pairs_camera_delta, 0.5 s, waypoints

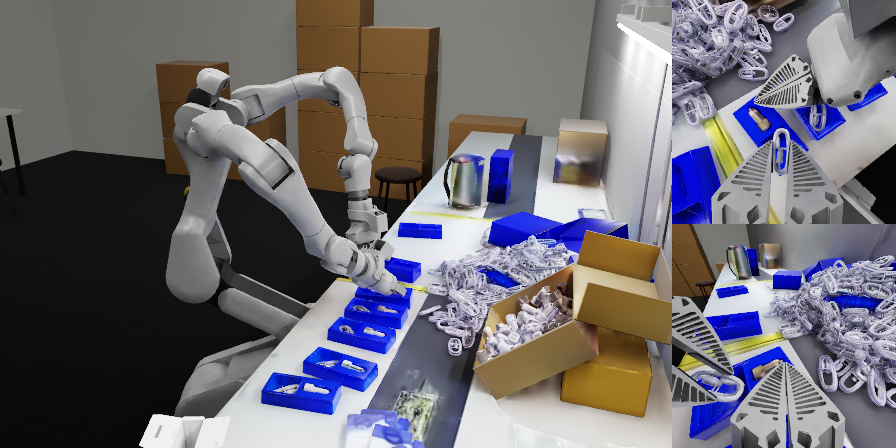R 190 197 1764, 55 37 75, 73 23 -64, 0. L 104 163 1804, 15 98 13, -82 20 -54, 27. Base. Camera 836, 0 -94 -34

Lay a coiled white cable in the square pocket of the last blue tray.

R: position x=-2 y=+0 z=-1 rotation rx=-0.6 ry=-0.4 rz=+0.4 grip=+1 | L: position x=+4 y=+10 z=+4 rotation rx=+0.4 ry=+1.2 rz=-0.1 grip=-6 | base forward=+0 left=+0 turn_left=+0.0
